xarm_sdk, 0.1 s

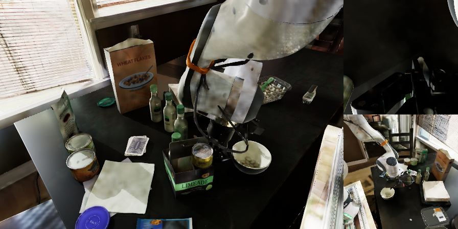R 394 81 17, 13 20 -97, -85 53 0, 12. Camera 198 498 541, 51 -63 -59, -79 -61 -4
arm.set_servo_cartesian([393.8, 81.0, 17.5, -179.9, 13.7, -121.7])
arm.set_gripper_position(113)

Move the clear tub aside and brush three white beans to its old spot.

arm.set_servo_cartesian([392.2, 75.7, 26.6, -179.9, 13.8, -121.7])
arm.set_gripper_position(0)
